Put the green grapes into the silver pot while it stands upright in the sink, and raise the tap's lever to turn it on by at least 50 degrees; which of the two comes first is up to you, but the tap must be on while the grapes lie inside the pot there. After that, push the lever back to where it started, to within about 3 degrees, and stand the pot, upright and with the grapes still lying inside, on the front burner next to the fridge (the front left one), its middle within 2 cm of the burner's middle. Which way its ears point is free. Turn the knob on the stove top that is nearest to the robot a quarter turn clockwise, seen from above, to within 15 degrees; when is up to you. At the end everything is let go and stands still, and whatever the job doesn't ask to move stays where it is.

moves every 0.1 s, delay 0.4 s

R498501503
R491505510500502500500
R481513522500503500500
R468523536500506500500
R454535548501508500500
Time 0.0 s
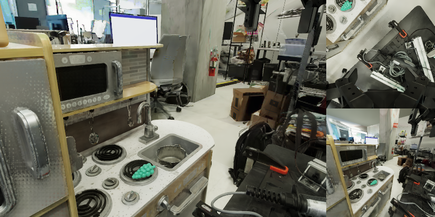C519 R549493336501600496599500514085

R440549558501510499500
R428565564501512499500
R417582566501513499500
R434568550501510500500
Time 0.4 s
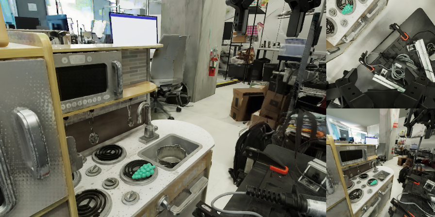C519 R545495341500600496599500511085

R428582546501511500500
R424596540501512500500
R440579530501510500500
R434596526501511500500
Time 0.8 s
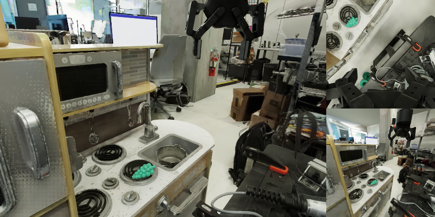C519 R529509356501600497600499502085

R431610519501512500500
R446590512501510500500
R443604506501511500500
R445612499501511500500
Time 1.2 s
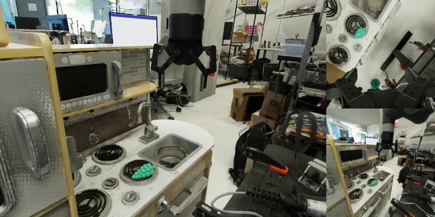C519 R511531368500600498600500492085

R446621492501511500500
R459597491500509499500
R465595487500508499500
R472587484500508499500
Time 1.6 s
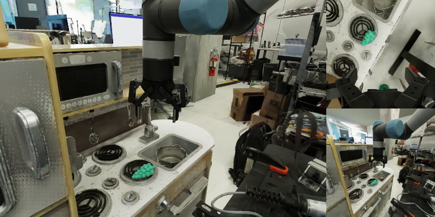C519 R498552371500600499599500484085

R477579483500507500500
R483564485500506500500
R489544488500504500500
R494527492
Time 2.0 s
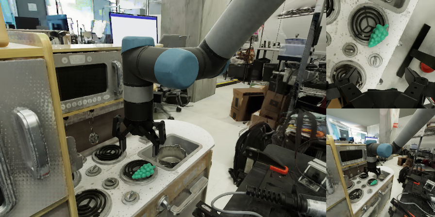C519 R487577370500600500597500476085

R497515495
R499508497
R500505498
R500503498
